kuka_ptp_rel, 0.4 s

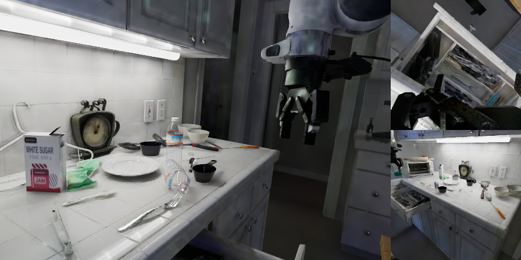R joints 16 -32 -2 -146 5 114 -28, 357 111 228, -4 11 -99, -66 74 10, 85. Camera 254 670 341, 53 -83 -19, -84 -54 7

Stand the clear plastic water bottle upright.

PTP_REL {A1 2.55, A2 10.10, A3 -5.51, A4 3.90, A5 -9.03, A6 11.16, A7 -21.53}
